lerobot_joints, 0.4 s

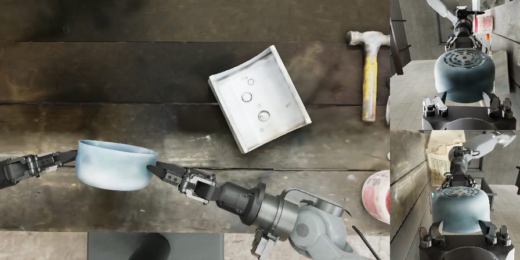R joints 28 6 -105 110 -45 23 47, 377 -121 200, 37 93 1, -4 1 100, 72. L joints 138 37 -59 -111 27 -4 -51, 399 14 203, 27 -96 2, 5 0 -100, 71. Camera 415 -213 804, 4 4 -100, 0 -100 -4
{"right_j1.pos": 28.4, "right_j2.pos": 5.6, "right_j3.pos": -105.5, "right_j4.pos": 109.9, "right_j5.pos": -45.1, "right_j6.pos": 22.7, "right_j7.pos": 47.0, "right_grip.pos": 80, "left_j1.pos": 138.4, "left_j2.pos": 36.6, "left_j3.pos": -59.0, "left_j4.pos": -111.4, "left_j5.pos": 27.5, "left_j6.pos": -3.6, "left_j7.pos": -51.4, "left_grip.pos": 80}

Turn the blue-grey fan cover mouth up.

{"right_j1.pos": 29.9, "right_j2.pos": 13.0, "right_j3.pos": -102.4, "right_j4.pos": 98.2, "right_j5.pos": -64.1, "right_j6.pos": 18.6, "right_j7.pos": 61.2, "right_grip.pos": 79, "left_j1.pos": 143.9, "left_j2.pos": 45.6, "left_j3.pos": -62.9, "left_j4.pos": -97.0, "left_j5.pos": 42.4, "left_j6.pos": 1.8, "left_j7.pos": -65.2, "left_grip.pos": 79}
